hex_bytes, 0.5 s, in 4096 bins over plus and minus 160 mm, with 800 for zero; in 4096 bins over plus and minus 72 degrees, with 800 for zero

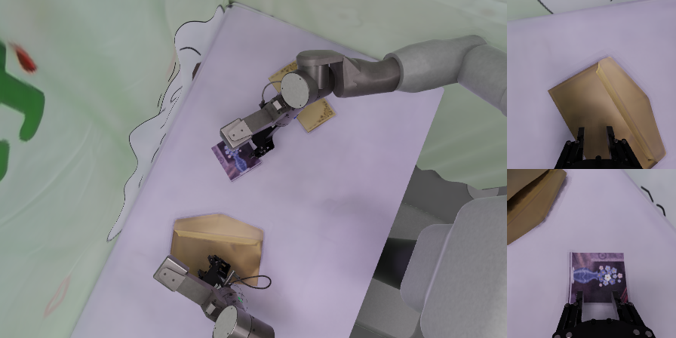R -12 891 188, -43 86 -27, -53 1 85, 41. L -102 879 -92, -32 88 34, 58 -10 81, 31. Camera 939, 0 99 15, 100 0 0

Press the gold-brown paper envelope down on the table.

7F37FF8067FE8018016CC7EB7F283180680080390E
